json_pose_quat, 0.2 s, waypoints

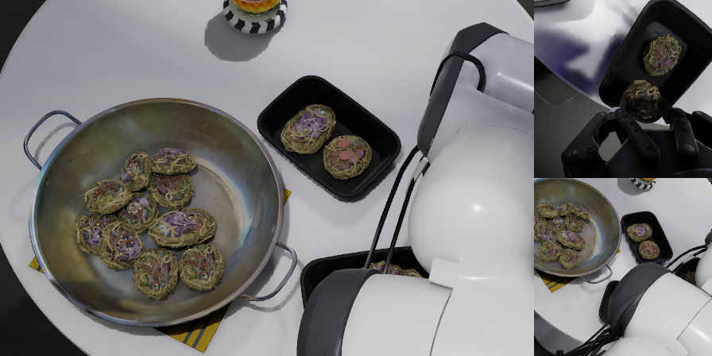R 415 -614 94, -5 -3 -100, 87 -49 -3, 53. Camera 141 -13 1105, 40 -25 -88, -53 -85 0
{"arm": {"position": [0.415, -0.614, 0.094], "rotation": [0.002, 0.864, 0.503, -0.030], "gripper": 0.053}}

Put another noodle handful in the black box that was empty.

{"arm": {"position": [0.413, -0.620, 0.073], "rotation": [0.006, 0.867, 0.498, -0.023], "gripper": 0.013}}
